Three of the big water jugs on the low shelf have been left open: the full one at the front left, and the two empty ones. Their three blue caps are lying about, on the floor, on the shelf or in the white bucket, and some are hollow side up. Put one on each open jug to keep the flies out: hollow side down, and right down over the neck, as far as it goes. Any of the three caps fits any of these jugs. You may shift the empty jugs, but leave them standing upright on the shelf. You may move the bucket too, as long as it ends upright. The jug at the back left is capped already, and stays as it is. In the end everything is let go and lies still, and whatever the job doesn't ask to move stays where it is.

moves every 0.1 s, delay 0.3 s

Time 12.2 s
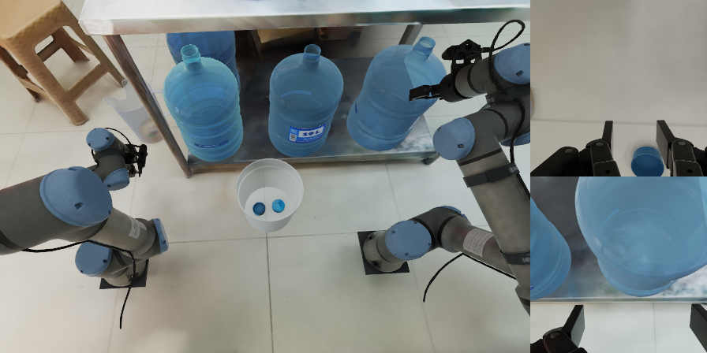C565 R621664394496587549600501506088 L370759381493598520493520402040

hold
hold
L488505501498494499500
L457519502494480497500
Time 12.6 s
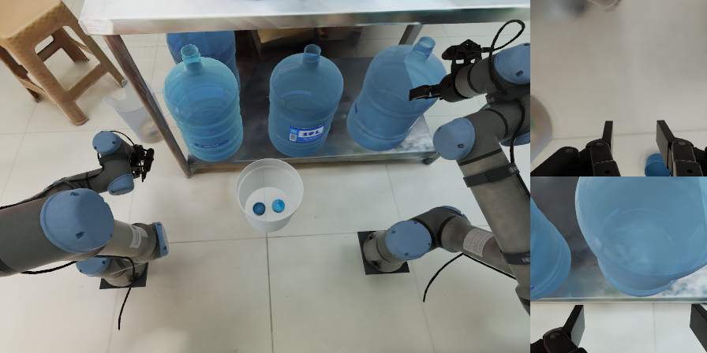C565 R621664394496587549600501506088 L374757380494597522486521403040

L420537498489462494500
L397551488486451492500
L401552478486451492500
L430540478490465494500
L467520487495483497500
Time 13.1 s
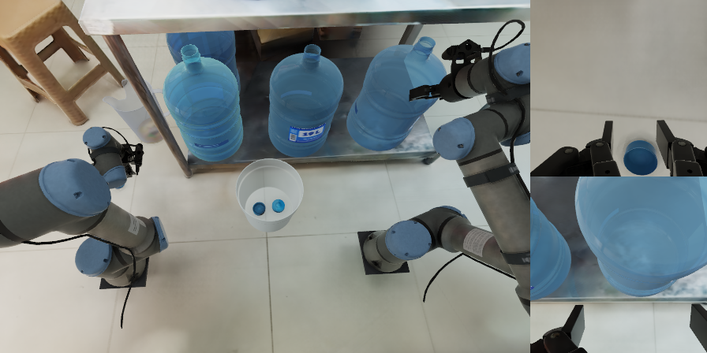C565 R621664394496587549600501506088 L356765381493599512516513402040

L492506496499496499500
hold
hold
hold
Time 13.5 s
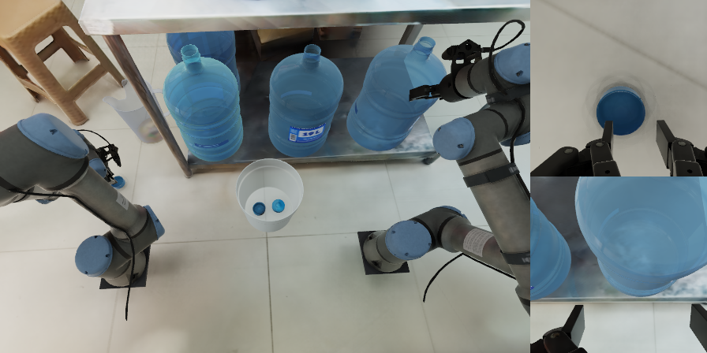C565 R621664394496587549600501506088 L334778376498600499552500415040

L499506501500500500536
L498511503500500500536
L497516504500500500534
L497516505500500500521
L497516505500500500509
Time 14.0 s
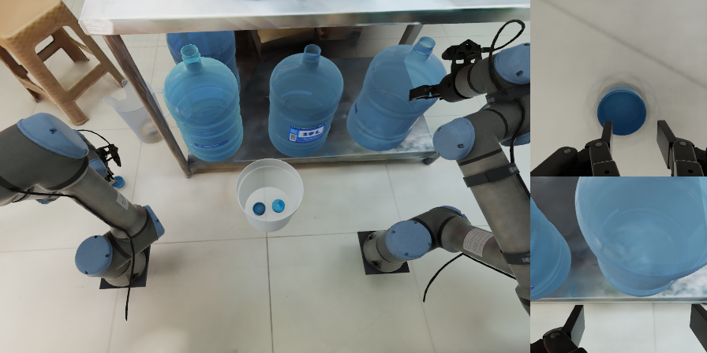C565 R621664394496587549600501506088 L333779376497600499552500415048

L497516505
L498511504
L499511502
L500511501
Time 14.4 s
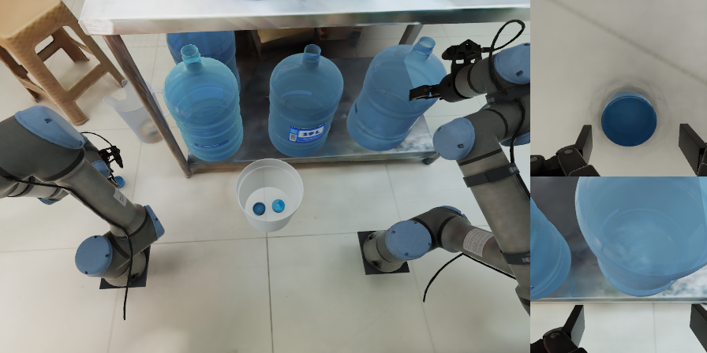C565 R621664394496587549600501506088 L332784378497600499552500415076

L500514500
L500513499
L500512499
L500511499
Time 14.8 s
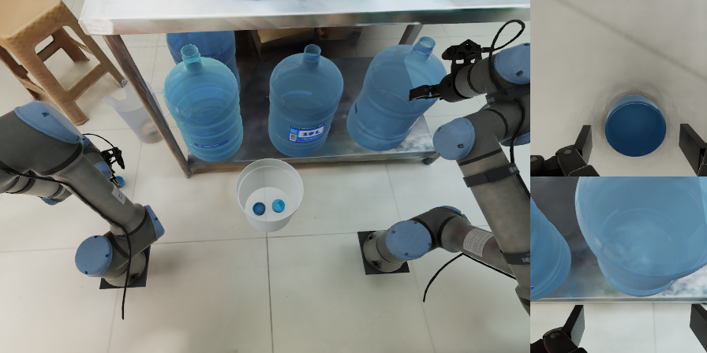C565 R621664394496587549600501506088 L332788378497600499552500415076

L500508499
L501504499500500500464
L501501500500500500464
L501501500500500500465
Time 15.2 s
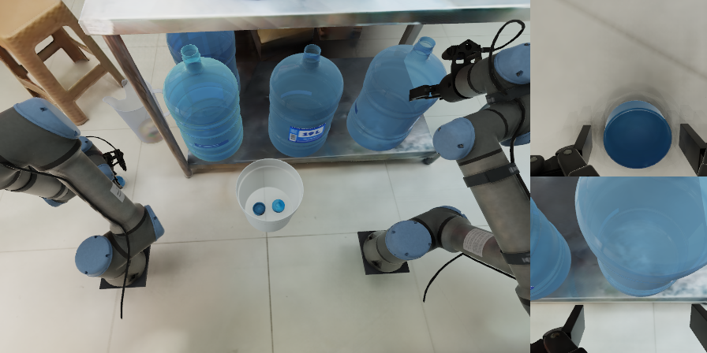C565 R621664394496587549600501506088 L332792378497600499552500415076

L500501500500500500482
L500501500500500500483
L500500500499500500483
L500500499499500500483
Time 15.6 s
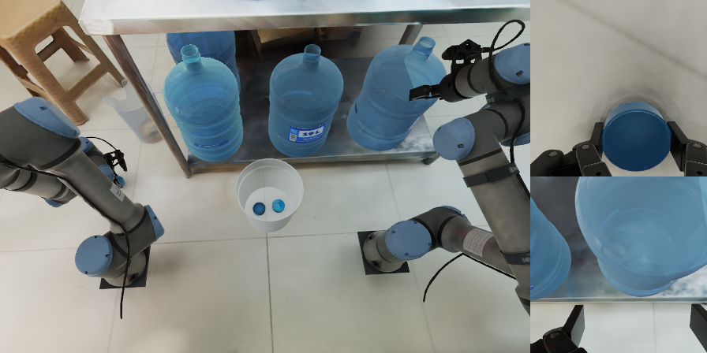C565 R621664394496587549600501506088 L332793378497600499552500415057

hold
hold
hold
hold
L501494499
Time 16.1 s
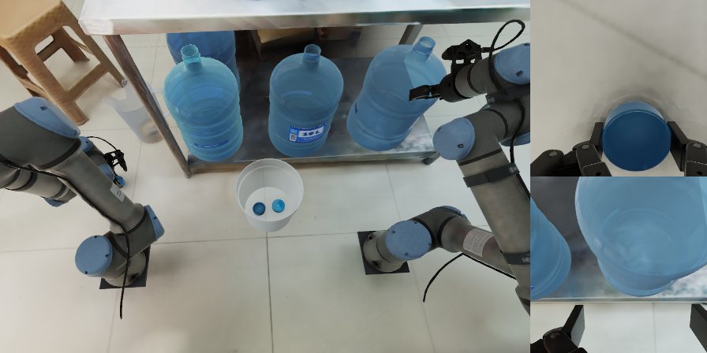C565 R621664394496587549600501506088 L332793378497600498552500415057

L501488499
L500483500
L500483500
L499485501
L499490500
L499496501
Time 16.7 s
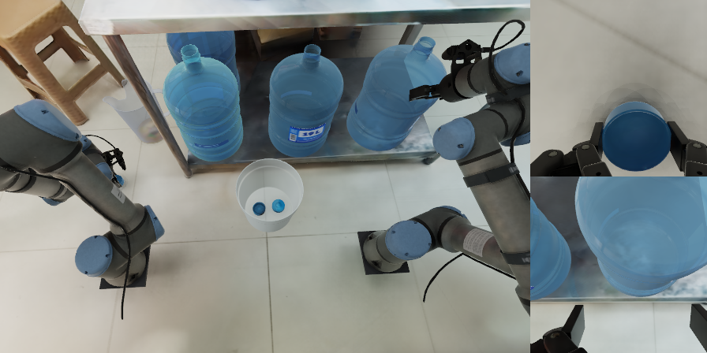C565 R621664394496587549600501506088 L332789378497600498552500415057

hold
hold
hold
hold
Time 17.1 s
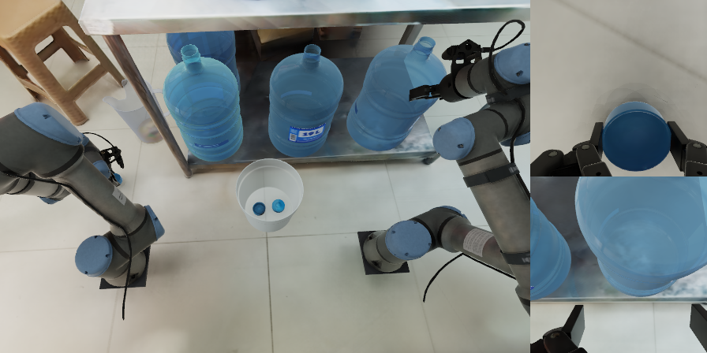C565 R621664394496587549600501506088 L332786378497600498552500415057

L509495503501504500490
L534483509503515499490
L570466513507531499490
L604453511509545499490
L626447499511554499490
L634449483512559498490
L630455466513559498490
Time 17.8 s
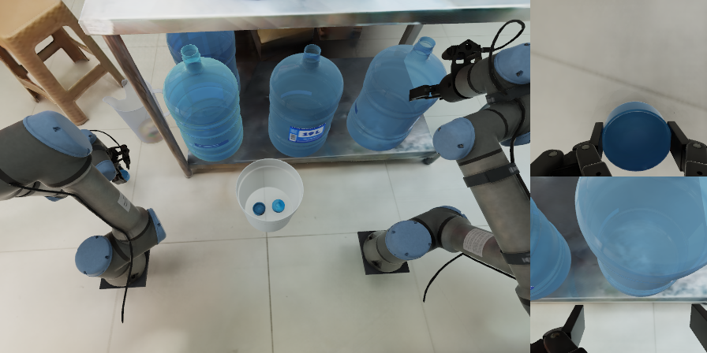C565 R621664394496587549600501506088 L347779381498600504531504405057

L613465455512554498490
L588475455510543499490
L554486466506528499490
L524494484503513500490
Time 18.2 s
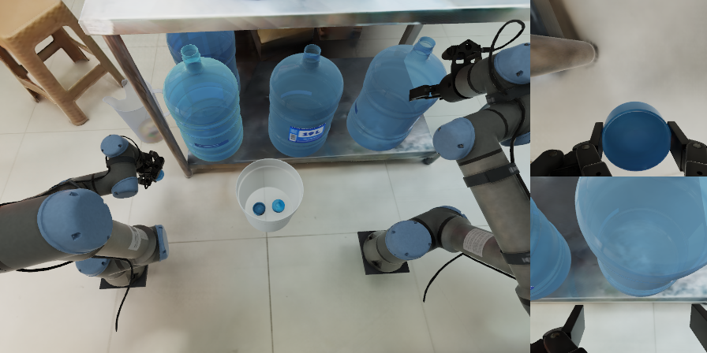C565 R621664394496587549600501506088 L393761372508598516462518409057

L506499495500503500490
hold
hold
hold
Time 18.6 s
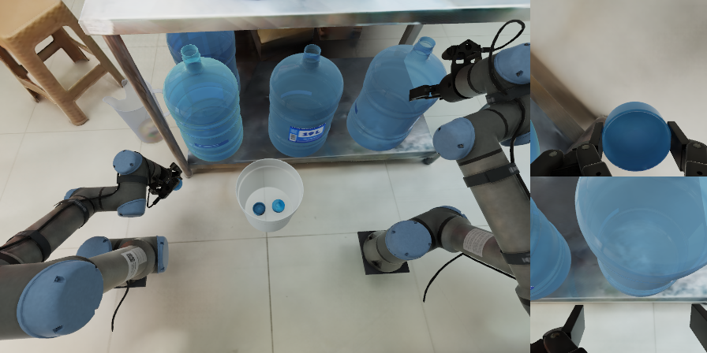C565 R621664394496587549600501506088 L411756361515597520435525428057

hold
L512480515508506498490
L545424543528521495490
L591344559553539492490
L575371540542531494490
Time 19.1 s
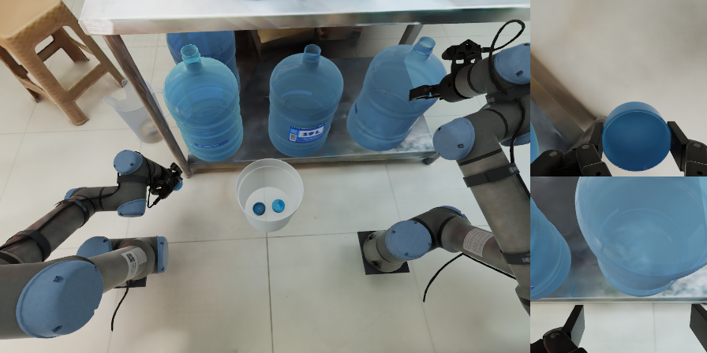C565 R621664394496587549600501506088 L411756361516597520435525428057

L586344507547535494490
L582339474547535494490
L573354473542531495490
L540415470524518497490
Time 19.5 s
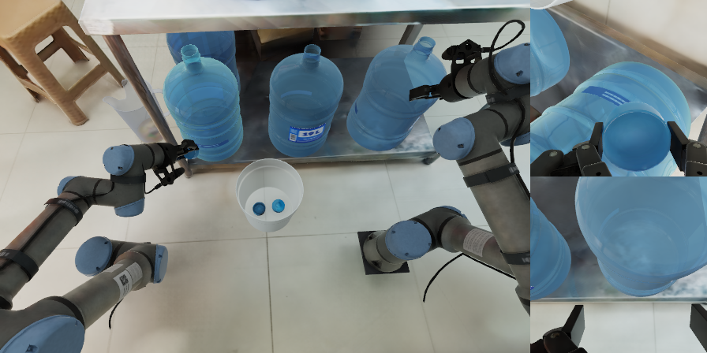C565 R621664394496587549600501506088 L436714376538576553421556476057

L513472488508506499490
L510477490507505499490
hold
hold
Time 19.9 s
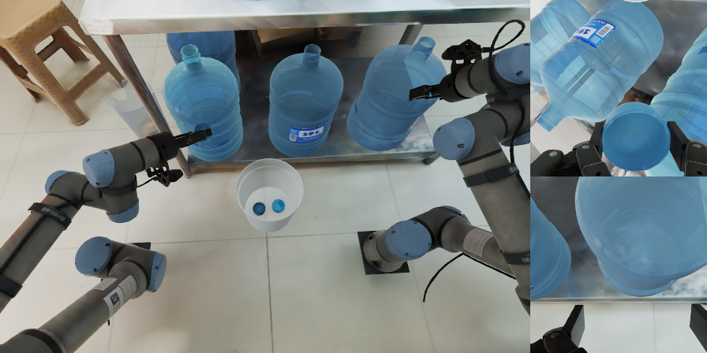C565 R621664394496587549600501506088 L457671366561546564426561527057

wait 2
R495500503501498500500
R481498510502492499500
R459497520504483498500
R434496527507474496500
R412495530510466496500
R391494527512460495500
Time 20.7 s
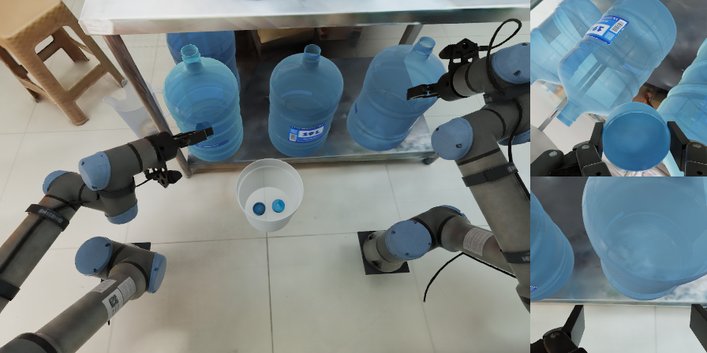C565 R617664396493586550599501512088 L458668365563544564427561530057

R374495519514456495500
R360494505517453496500
R352495488520451497500
R349497470521450497500
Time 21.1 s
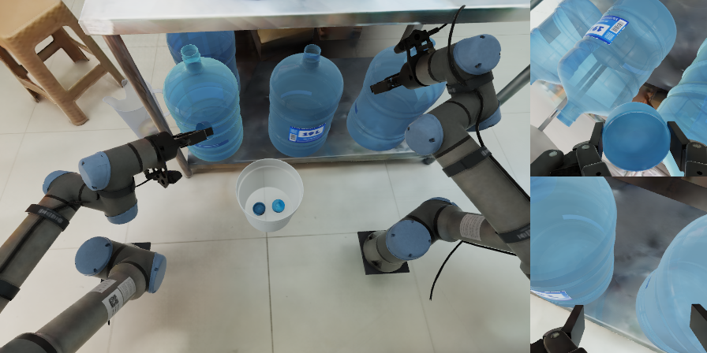C565 R585662407476581554585491551088 L458668365563544564427561530057

R351499452522451498500
R360499437522453499500
R373499425522457501500
R390500420520461503500
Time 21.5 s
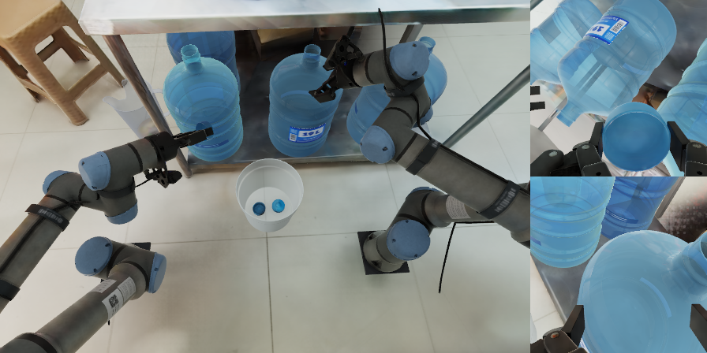C565 R533660404447570549541470586088 L458668365563544564427561530057

R408501420518466504500
R429502428515472504500
R450502442512479503500
R470502463507487502500
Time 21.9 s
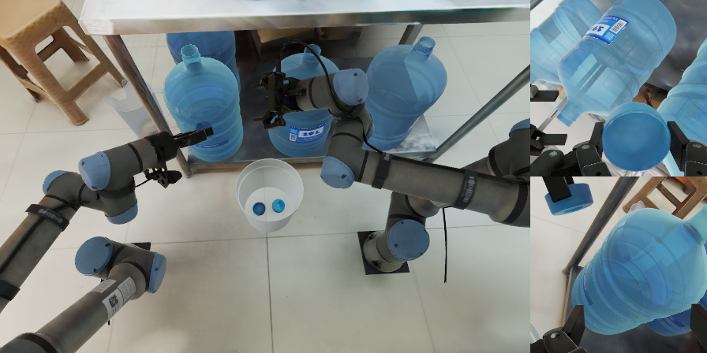C565 R487660380425558532494447584088 L458668365563544564427561530057

R487502483503495501500
R497501495
R500500500
hold
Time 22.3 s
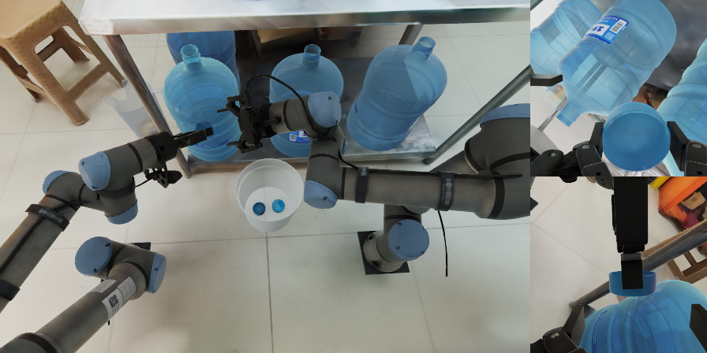C565 R469660362417552520477435573088 L458668365563544564427561530057

hold
hold
R495502502500500500489
R490505503500500500489
R485508504500500500489
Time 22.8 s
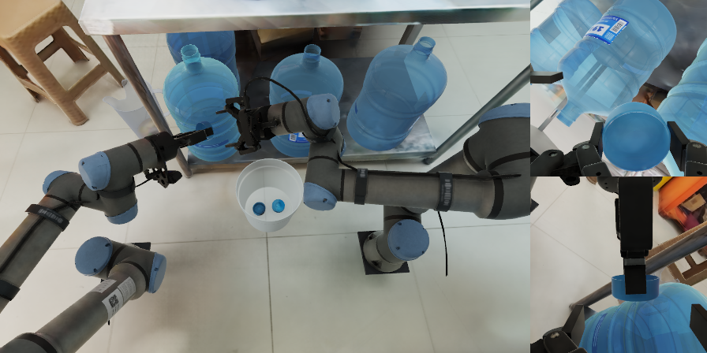C565 R469661361417552520477435573088 L458668365563544564427561530057

R485508504
R485508505
R486507505
R487507504
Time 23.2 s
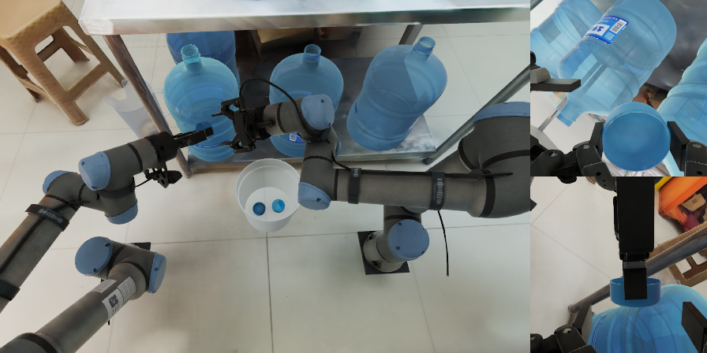C565 R465662362417552520477435573077 L458668365563544564427561530057

R487507503
R487508503
R486508503
R486508503
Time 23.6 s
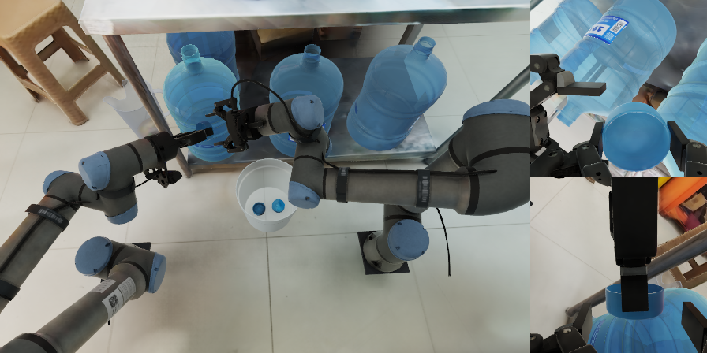C565 R461665364417552520477435573077 L458668365563544564427561530057

R485508503
R490506502
R496503501500499500464
R500500500500499500464
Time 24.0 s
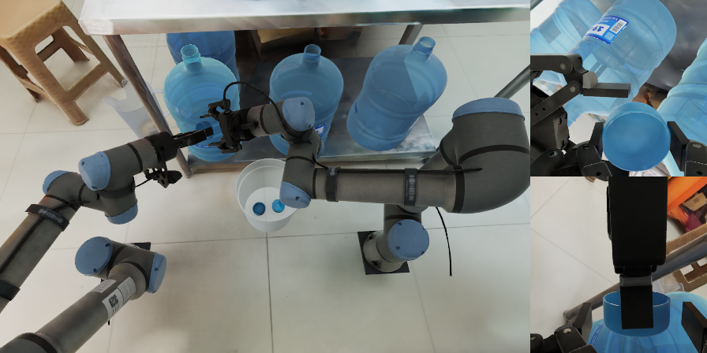C565 R456668365417552520477435573077 L458668365563544564427561530057

R500500500500500500464
R500500500500500500480
R500500501500500500484
R500500500500500500484
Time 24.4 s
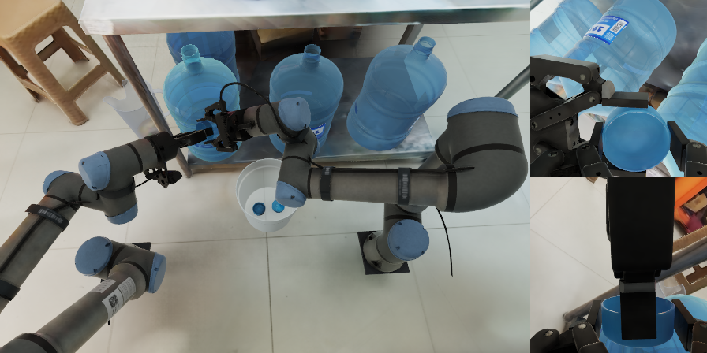C565 R454669366417552519476435572059 L458668365563544564427561530057

R500500500500500500484
hold
hold
hold
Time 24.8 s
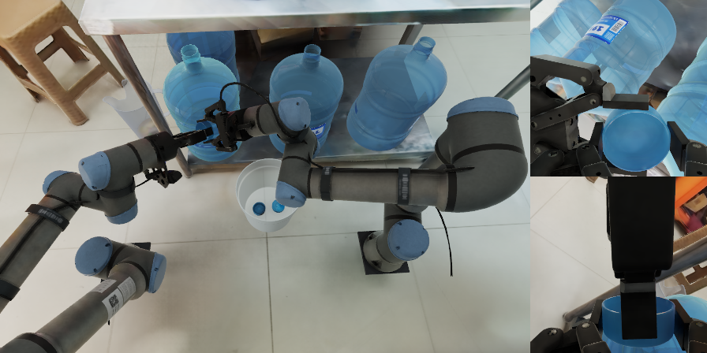C565 R454669366417552519477435572057 L458668365563544564427561530057

hold
L501500500500500500514
L501500500500500500511
L501500500500500500511
L499499500
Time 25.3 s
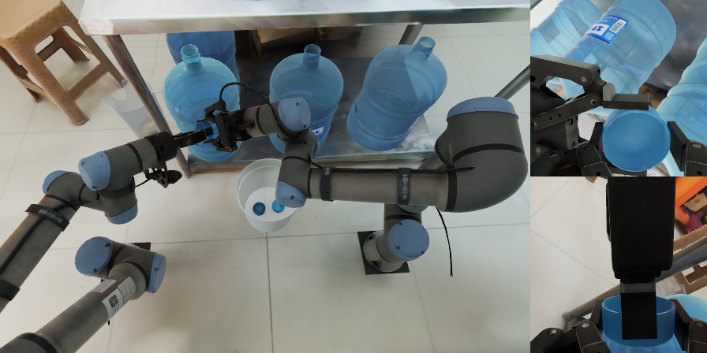C565 R454669366417552519477435572057 L458668365563544564427561530057

hold
hold
hold
hold
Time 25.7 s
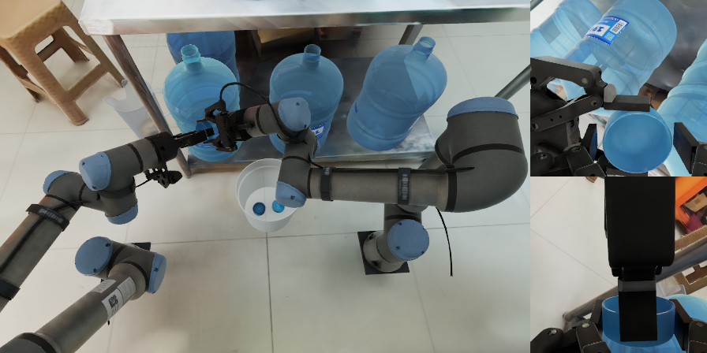C565 R454669366417552519477435572057 L458668365563544564427561530067

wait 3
R501498501 L498496498
R502497502 L496492495
R502496503 L494490494
R502495503 L495491494
R502495502 L495492495
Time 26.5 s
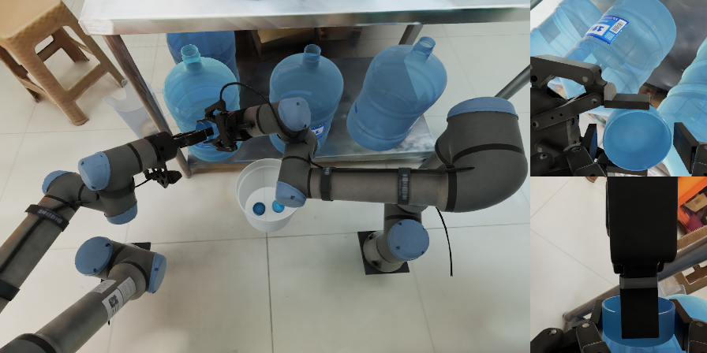C565 R454669366417552519477435572057 L458668365563544564427561530067

R502496502 L496492494
R502497501 L496494496
R501497502 L497494496
R501497501 L497495497
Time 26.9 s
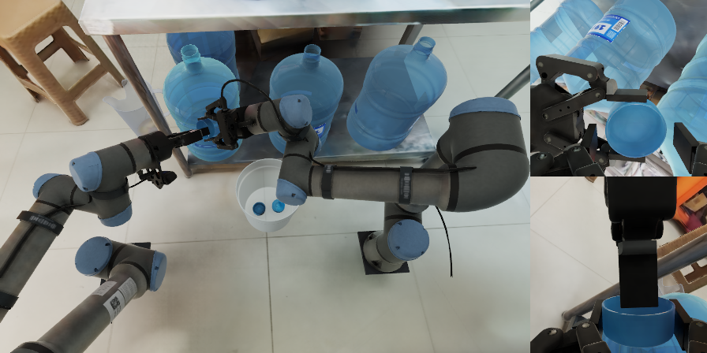C565 R455668367417552519476435572057 L456664363563544564427561530067

R501497502 L497494496
R501497501 L498495497
R502497501 L498496497
R501497500 L498496497
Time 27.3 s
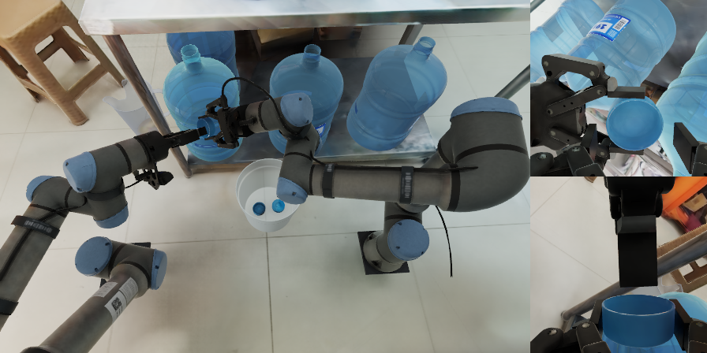C565 R455667367417552519477435572057 L455662361563544564427561530067

R501498501 L498497497
R501499501 L498496498
R501498501 L499497498
R501498500 L499497498
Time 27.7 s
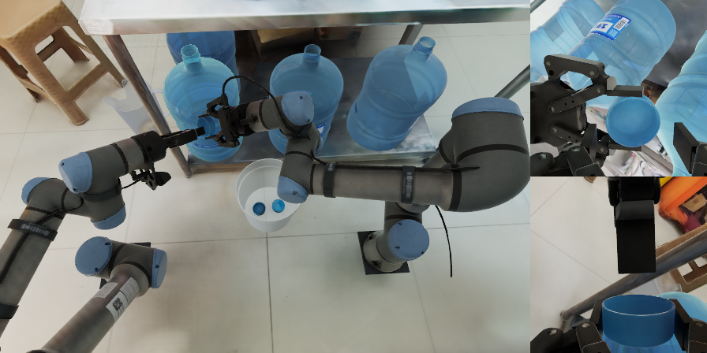C565 R456666367417552519477435572057 L454661360563544564427561530067

R501498500 L499498498
R501498501 L499498498
L499497498
L499498498
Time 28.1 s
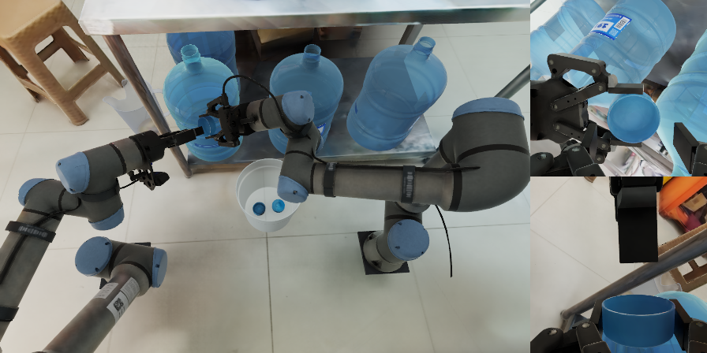C565 R456666368417552519477435572057 L453660360563544564427561530067

R500499500 L499498498
R500498500 L498498499
R501498501 L499498498
L499497499
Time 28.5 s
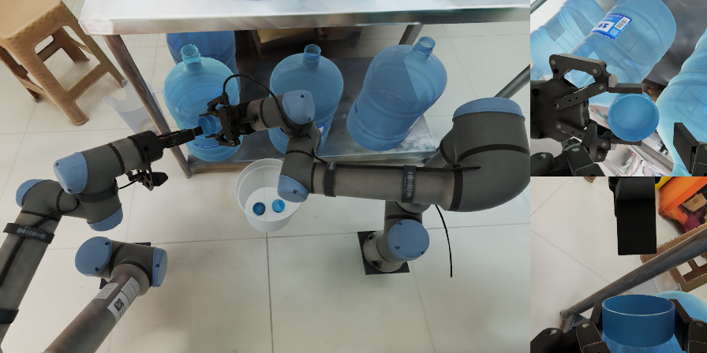C565 R456666368417552519477435572057 L453659359563544564427561530067

L499498498
L499498499
hold
hold
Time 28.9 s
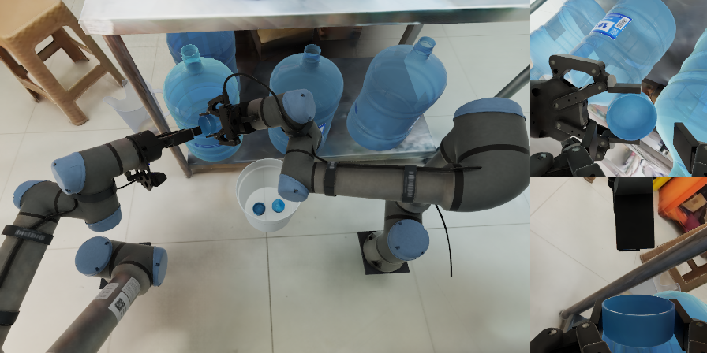C565 R456665368417552519477435572057 L452658359563544564427561530067

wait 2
R500499501501500500490
R499498502504499499490
R497495505507498499490
R494492507511496499490
R492491510514495500490
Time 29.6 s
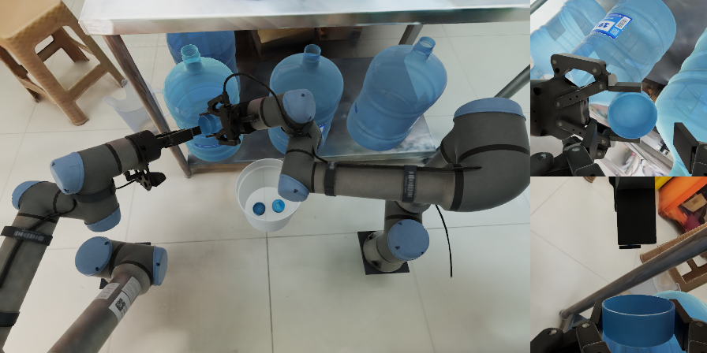C565 R457665368417552520476435572057 L452658359563544564427561530067

R491489513518494499490
R490487515521493499490
R489485516523492498490
R489485517525492497490
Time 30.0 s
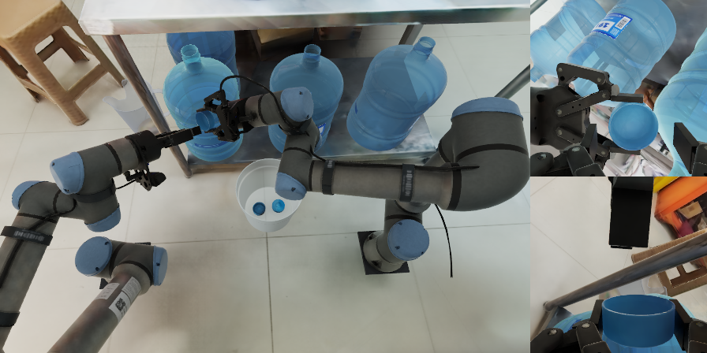C565 R455662371416550523472426561057 L452658359563544564427561530067

R489484519527492496490
R489483519528492496490
R488483520528492495490
R489482520529492495490
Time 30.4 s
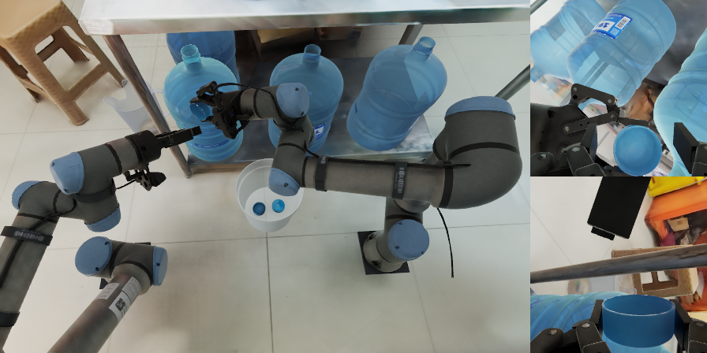C565 R452657377416546529464413534057 L452658359563544564427561530067

R489483520529493494490
R491484519528493494490
R491484519527494493490
R492485518526494493490
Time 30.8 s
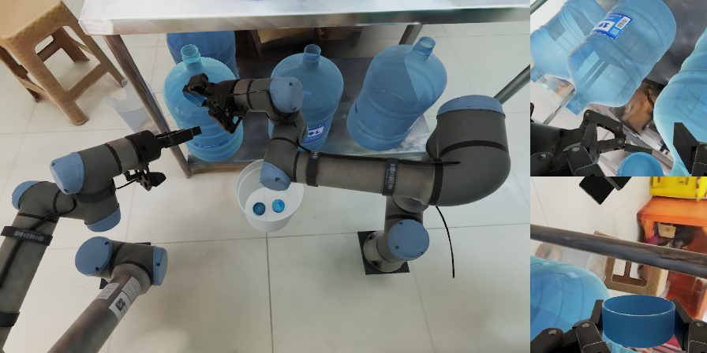C565 R448650384416541536455410498057 L452658359563544564427561530067

R492486517525495494490
R493487515522496494490
R494489514520497494490
R495490512517498494490
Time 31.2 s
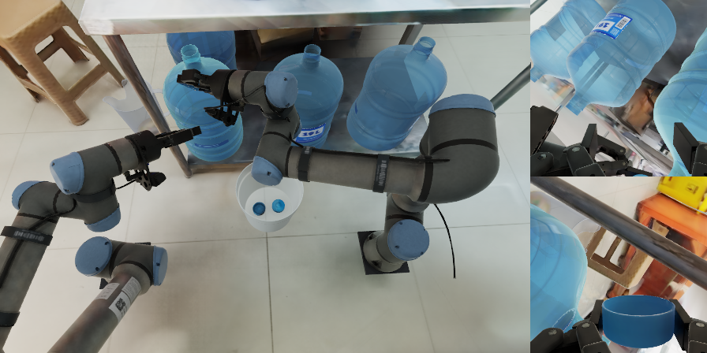C565 R445645391417536542449421466057 L452658359563544564427561530067

R496493509514498495490
R497494507510498497490
R498497504506499498490
R499499502
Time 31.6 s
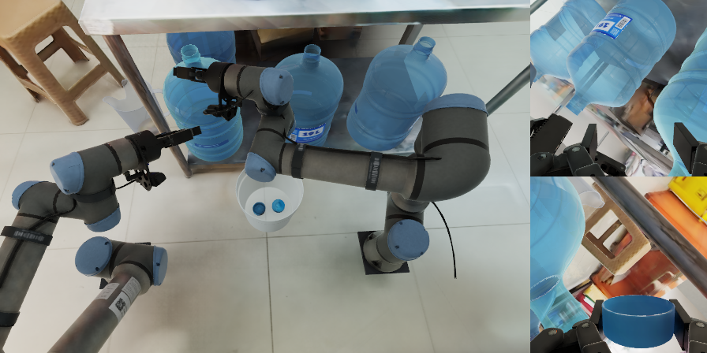C565 R444641396418532547444437446057 L452658359563544564427561530067

hold
hold
hold
hold
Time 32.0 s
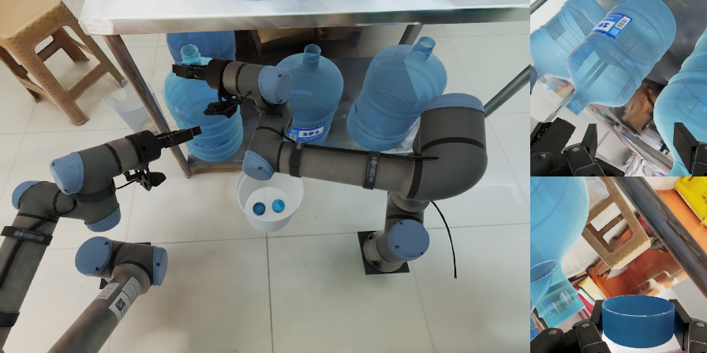C565 R444639397418531548443442441057 L452658359563544564427561530067

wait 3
R498500506502501500490
R494500519509505497490
R490500537518510493490
R490500551526514488490
R491501556529517485490
R495502554529518483490
R499504547525519483490
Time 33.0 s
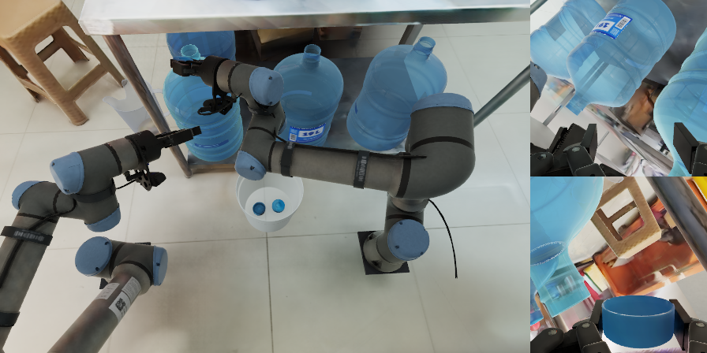C565 R441639405424529558436454439057 L452658359563544564427561530067

R503505537519516484490
R503504523512511489490
R502502510506504495490
R501501502
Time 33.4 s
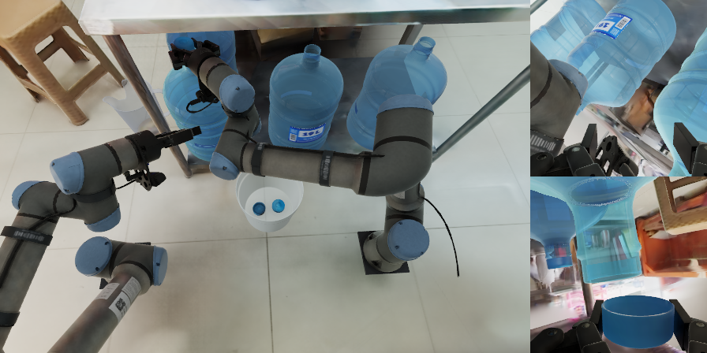C565 R441640424445520581416490446057 L452658359563544564427561530067

hold
hold
hold
hold
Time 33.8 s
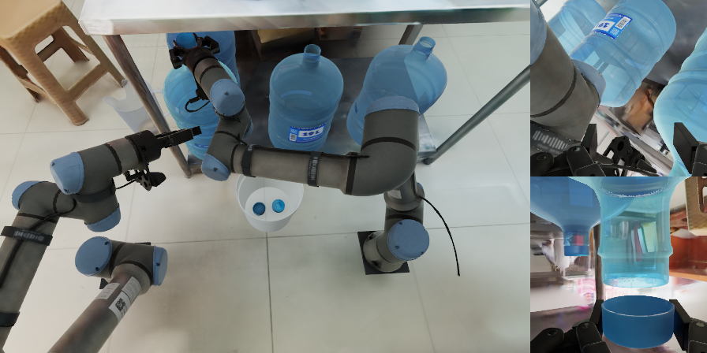C565 R441641428452517586413500451057 L452658359563544564427561530067

R501502500
R501503500
R501505500
R501505500
R501505500
R501505500
R501504500
